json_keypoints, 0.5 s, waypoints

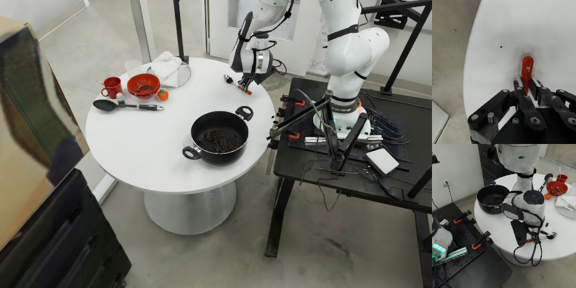R 408 -266 19, 16 -9 -98, 49 87 0, 14. Camera 205 1025 1104, 17 -62 -76, -97 -26 -1
{"arm": {"points": [388.9, -255.0, 136.6, 399.5, -280.7, 18.7, 416.3, -250.8, 18.6]}}

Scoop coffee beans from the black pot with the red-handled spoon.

{"arm": {"points": [389.5, -254.5, 136.9, 392.4, -293.5, 18.9, 424.1, -237.0, 18.8]}}
